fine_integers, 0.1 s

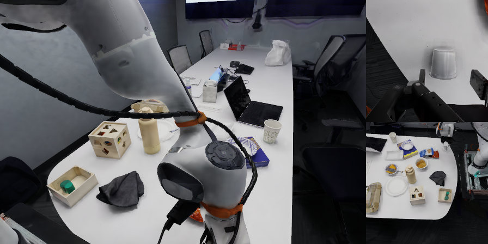R 273 -376 88, 1 -1 -100, 98 -22 1, 62. Camera 27 -412 649, 76 37 -53, 41 -91 -4
27306,-37620,8765,24430,19604,5,6183

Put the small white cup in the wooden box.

27401,-37621,8627,24461,19628,33,6230
